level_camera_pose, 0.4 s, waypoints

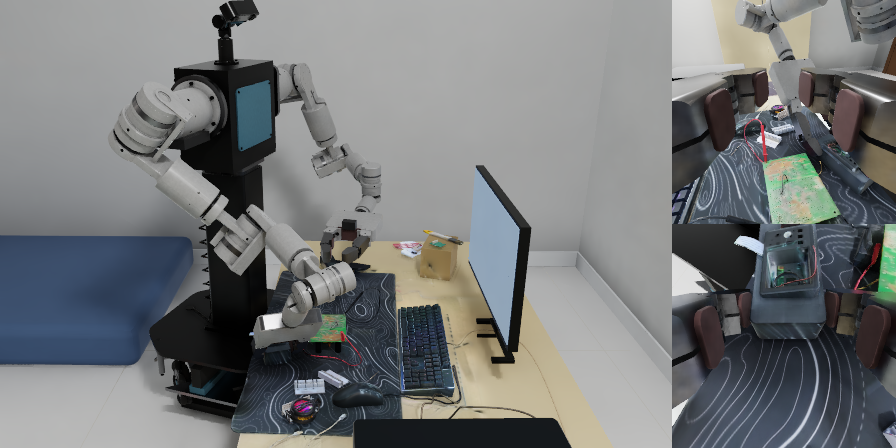R -163 933 1547, -20 71 68, 97 3 26, 80. L -2 704 1658, -27 8 -96, -96 4 27, 44. Camera 962, 0 34 94, 100 0 0
R459733637480571568597503526080 L499676664473508404404504527044

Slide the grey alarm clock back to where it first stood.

R459733637481571568597503525083 L499677664473508404404504527046
